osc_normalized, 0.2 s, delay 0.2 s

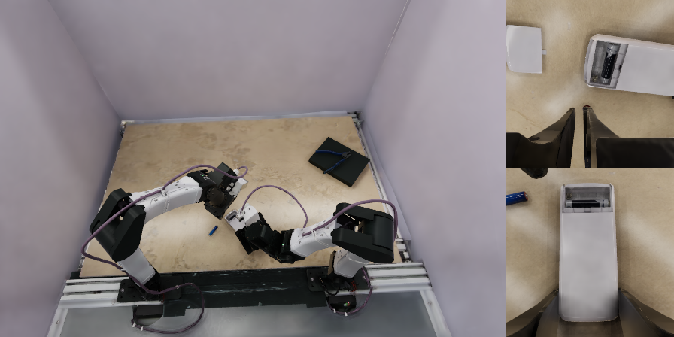R 165 -20 19, 62 51 -60, 63 -77 0, 54. L 230 81 54, 18 -17 -97, -67 -74 0, 12. Camera -182 -33 945, 56 -1 -83, -5 -100 -2

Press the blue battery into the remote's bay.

[0.000, 0.000, 0.000, 0.000, 0.005, 0.005, 0.71, -0.059, 0.022, -0.013, 0.039, 0.056, 0.025, 0.39]
